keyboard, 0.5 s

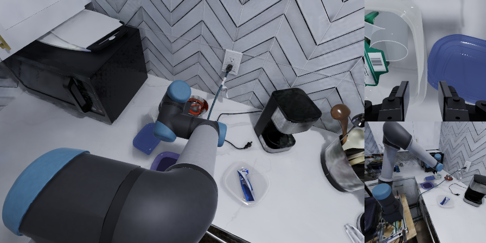R -91 711 541, -29 90 32, -30 23 -92, 29. Camera 827, 0 81 59, 100 0 0

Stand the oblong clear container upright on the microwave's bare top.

> a7 f21 w6 x1
